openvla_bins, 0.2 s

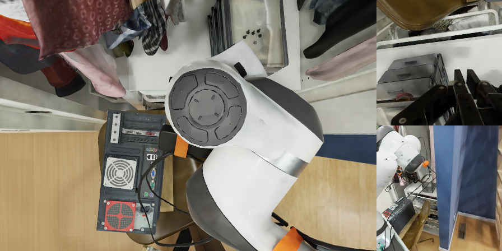R 33 -80 582, 5 -19 98, -99 -15 2, 13. Camera 731, 8 -2 -100

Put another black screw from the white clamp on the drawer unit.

115 140 138 125 126 127 37
